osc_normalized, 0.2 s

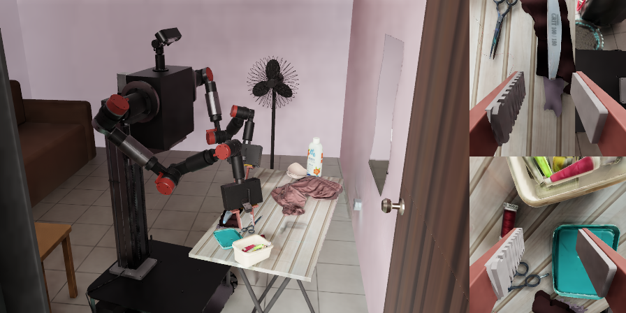R 484 -282 89, 19 -9 -98, -73 -68 -8, 43. L 361 4 130, 1 -49 -87, -100 -4 1, 36. Camera 950 -1673 888, -32 88 -34, 94 35 0

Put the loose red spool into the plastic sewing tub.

[0.201, 0.169, -0.076, 0.128, 0.202, -0.245, -0.21, -0.002, -0.003, 0.000, 0.000, 0.000, 0.000, -0.04]
